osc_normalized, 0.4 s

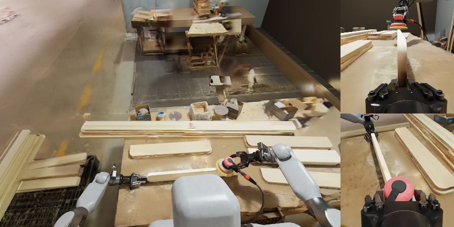R 424 -337 171, 21 76 -62, 96 -29 -3, 62. L 429 176 13, -1 -98 -21, -100 1 0, 19. Camera -99 48 1164, 70 -4 -71, -8 -100 -2

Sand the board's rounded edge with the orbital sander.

[0.006, 0.119, -0.003, 0.021, -0.012, 0.094, 0.50, 0.000, 0.000, 0.000, 0.000, 0.000, 0.000, 1.00]
